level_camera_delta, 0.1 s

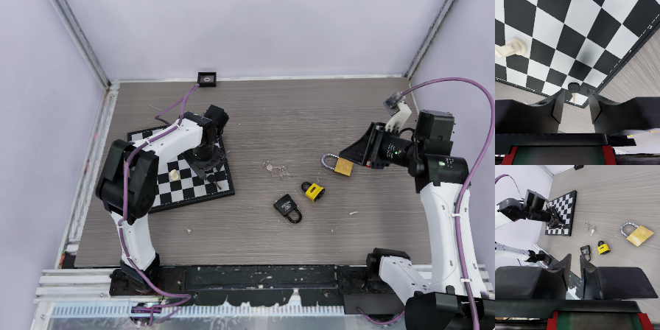R 222 683 419, -64 46 61, 74 60 31, 19. L -141 900 492, -17 97 18, 76 1 65, 45. Camera 953, -2 87 49, 100 3 0

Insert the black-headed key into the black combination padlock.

R500500500500500500499 L498515495499500501499
